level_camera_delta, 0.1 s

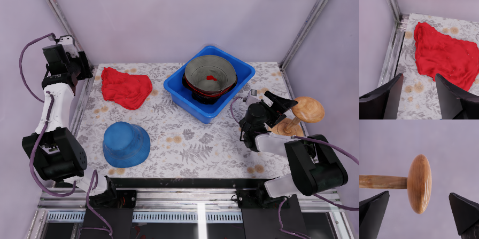R 412 649 427, 83 1 56, 0 -100 1, 91. L -416 588 594, -15 45 88, 99 0 17, 50. Camera 859, -2 86 51, 100 2 0

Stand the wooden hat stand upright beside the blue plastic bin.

R534501487500513500501 L500500500500500500499
